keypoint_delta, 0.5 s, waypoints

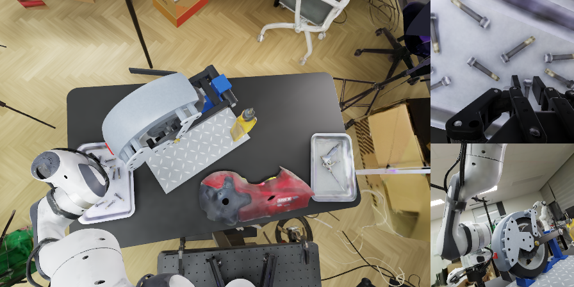R -342 881 31, 2 100 -2, -44 2 90, 23. Camera 904, 13 98 17, 99 -13 0

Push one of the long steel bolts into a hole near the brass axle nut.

R498509499499502501496500509
